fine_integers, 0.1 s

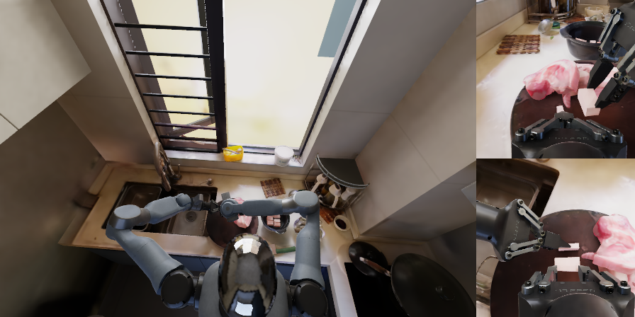R 437 114 305, 32 12 -94, 36 -93 0, 31. L 477 128 271, 19 -80 -57, -97 -23 0, 0. Camera -56 25 1433, 64 4 -76, 8 -100 2
43652,11414,30517,-29838,-5543,-5261,3102,47747,12831,27138,18566,-14667,9700,0

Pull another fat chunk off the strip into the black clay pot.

43747,11309,30768,-29840,-5524,-5275,2922,47747,12828,27142,18549,-14656,9702,0
